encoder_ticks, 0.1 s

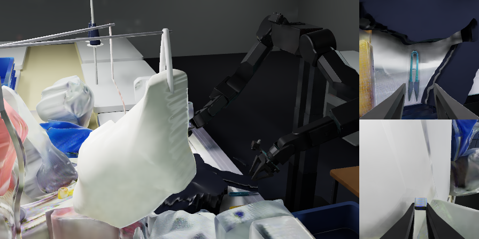R joints -28 15 54 -65 27 -4 61, 535 -183 29, 75 -41 -52, 44 -29 85, 16. L joints -11 -57 -15 91 54 0 -22, 371 432 74, 70 -13 -70, -18 -98 0, 41. Camera 1052 1840 859, -25 -91 -34, -96 27 0
1728,2224,2658,1311,2358,2000,2745,16,1920,1398,1880,3083,2661,2044,1801,41

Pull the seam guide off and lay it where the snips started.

1689,2212,2642,1387,2342,2006,2709,0,1920,1398,1880,3083,2661,2044,1801,42
